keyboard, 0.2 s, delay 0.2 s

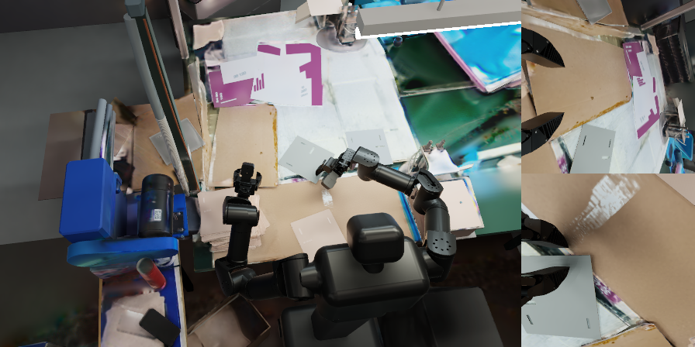R 285 1687 911, -30 93 19, -79 -36 50, 28. L -51 1544 846, 8 57 82, 98 9 -16, 67. Camera 1715, 0 88 48, 100 0 0

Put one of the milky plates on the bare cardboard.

R> a1 f4 s1 L> d27 f23 w43 k1 j2 x15
